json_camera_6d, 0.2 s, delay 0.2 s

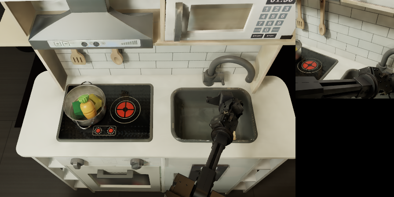R 222 -3 810, 16 -33 93, -99 -12 13, 0. Camera 727, -5 -50 -86
{"arm": {"position": [0.222, -0.003, 0.810], "rotation": [-0.065, 0.936, 0.347, -0.985, -0.116, 0.126], "gripper": 0.000}}

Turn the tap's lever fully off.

{"arm": {"position": [0.221, -0.015, 0.818], "rotation": [-0.040, 0.938, 0.345, -0.989, -0.087, 0.122], "gripper": 0.000}}
